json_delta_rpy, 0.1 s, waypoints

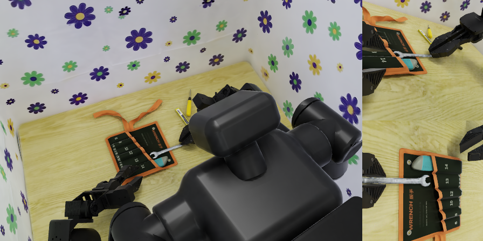R 380 -97 24, 9 66 -75, 99 -15 -1, 11. L 335 119 60, 41 -75 -52, -70 10 -71, 28. Camera -203 281 1108, 50 -31 -81, -53 -85 0

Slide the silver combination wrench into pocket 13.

{"right": {"position": {"x": 3.6, "y": 37.5, "z": 0.2}, "rotation": {"roll": 0.1, "pitch": -0.3, "yaw": -0.6}, "grip": 0.00}, "left": {"position": {"x": -0.4, "y": -0.3, "z": -0.7}, "grip": 0.27}}
